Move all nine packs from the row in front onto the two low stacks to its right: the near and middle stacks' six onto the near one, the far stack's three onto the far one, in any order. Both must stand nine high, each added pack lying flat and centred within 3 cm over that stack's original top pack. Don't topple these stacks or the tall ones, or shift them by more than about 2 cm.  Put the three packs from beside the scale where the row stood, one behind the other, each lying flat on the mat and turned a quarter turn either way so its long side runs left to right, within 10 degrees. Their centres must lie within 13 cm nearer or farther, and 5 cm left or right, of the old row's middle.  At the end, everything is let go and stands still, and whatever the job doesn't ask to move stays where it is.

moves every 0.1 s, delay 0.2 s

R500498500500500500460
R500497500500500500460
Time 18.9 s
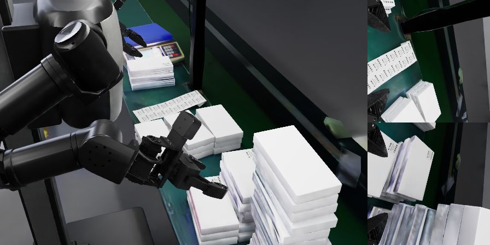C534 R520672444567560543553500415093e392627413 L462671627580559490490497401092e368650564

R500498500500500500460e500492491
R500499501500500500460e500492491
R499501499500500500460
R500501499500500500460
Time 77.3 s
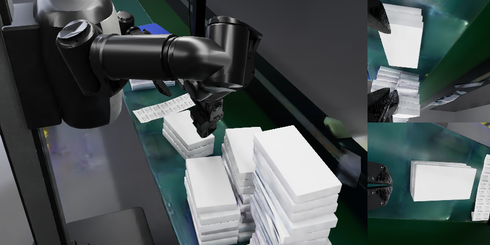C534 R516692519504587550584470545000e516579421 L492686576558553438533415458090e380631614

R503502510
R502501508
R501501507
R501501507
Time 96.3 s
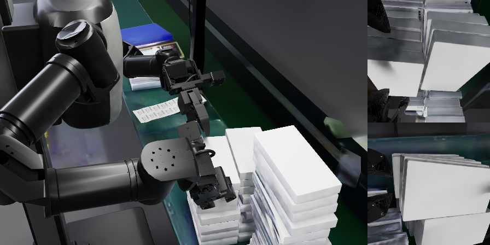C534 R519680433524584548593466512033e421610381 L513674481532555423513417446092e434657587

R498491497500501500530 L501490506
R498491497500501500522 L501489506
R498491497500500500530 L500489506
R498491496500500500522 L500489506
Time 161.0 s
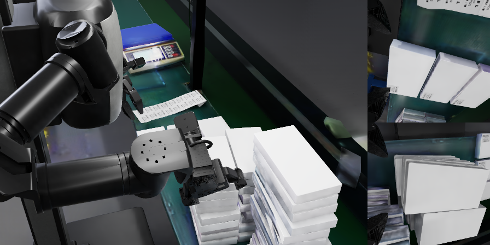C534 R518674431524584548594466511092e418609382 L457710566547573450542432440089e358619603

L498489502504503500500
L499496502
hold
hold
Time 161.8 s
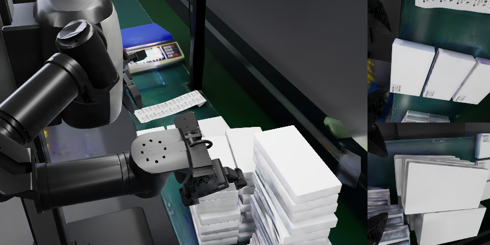C534 R518674431524584548594466511092e418609382 L456704567544576453539437433090e358616604

hold
hold
hold
hold
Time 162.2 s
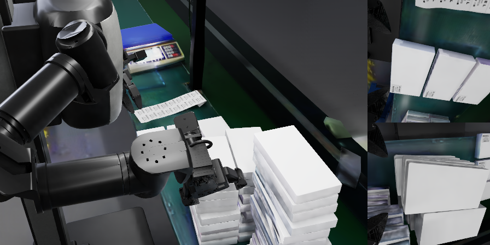C534 R518674431524584548594466511092e418609382 L456704567544577453539437433090e358616604

hold
hold
hold
hold
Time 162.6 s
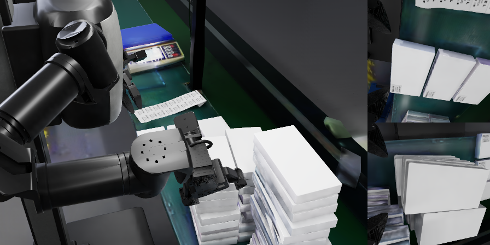C534 R518674431524584548594466511092e418609382 L456704567544577453539437433090e358616604

done
